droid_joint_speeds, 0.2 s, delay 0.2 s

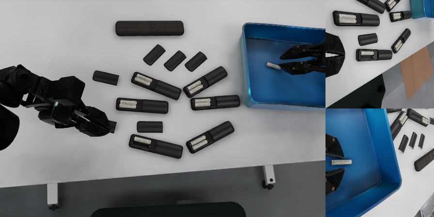R joints -54 -44 61 -50 -26 3 59, 572 -276 41, 25 62 -74, 93 -37 0, 20. L joints -35 55 -49 -74 17 -17 -79, 382 227 53, -21 -70 -68, -96 28 0, 0. Camera 161 220 872, 31 -16 -94, -6 -99 14

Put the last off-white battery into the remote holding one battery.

[0.00, 0.05, 0.00, 0.11, 0.01, -0.07, 0.00, 0.77, 0.00, 0.00, 0.00, 0.00, 0.00, 0.00, 0.00, 1.00]
